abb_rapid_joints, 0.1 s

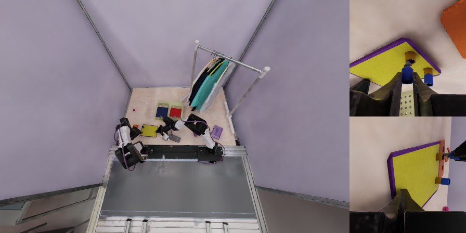R joints 59 126 67 16 -49 -106, 171 190 19, -41 80 -43, 11 52 85, 0. L joints 30 57 34 -64 5 -110, 154 340 63, 8 -4 -100, 65 76 2, 15. Camera -164 -15 962, 47 3 -88, 1 -100 -3
T_ROB_R: MoveAbsJ [59.0,126.1,66.7,16.3,-48.9,-106.3], vmax, fine, tool0;
T_ROB_R: g_MoveTo 0.0;
T_ROB_L: MoveAbsJ [29.6,56.9,34.1,-64.2,4.6,-110.0], vmax, fine, tool0;
T_ROB_L: g_MoveTo 15.4;

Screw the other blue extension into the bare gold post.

T_ROB_R: MoveAbsJ [59.1,126.1,66.7,14.4,-48.0,-106.2], vmax, fine, tool0;
T_ROB_L: MoveAbsJ [29.6,57.1,33.5,-63.2,4.5,-110.1], vmax, fine, tool0;
T_ROB_L: g_MoveTo 0.0;
